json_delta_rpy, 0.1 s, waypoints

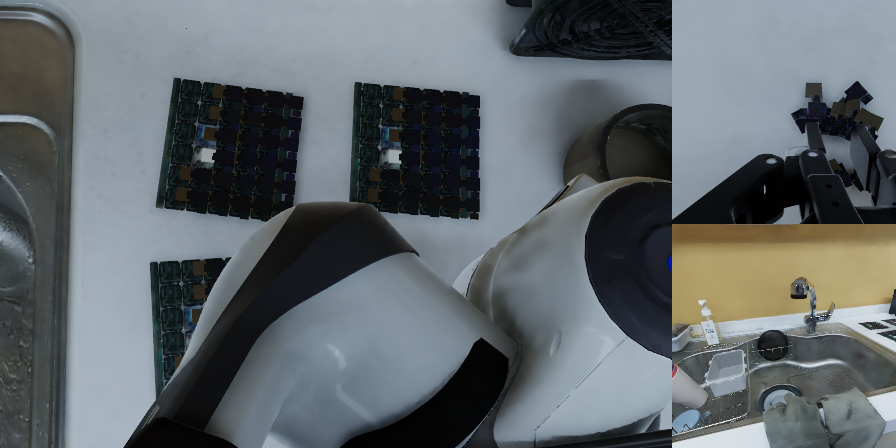R 508 -370 43, -1 0 -100, -2 100 0, 22. Camera 453 -208 699, 23 -13 -97, -3 -99 12

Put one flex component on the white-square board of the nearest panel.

{"arm": {"position": {"x": -1.7, "y": -10.2, "z": -9.5}, "rotation": {"roll": -0.1, "pitch": -0.1, "yaw": 0.0}}}
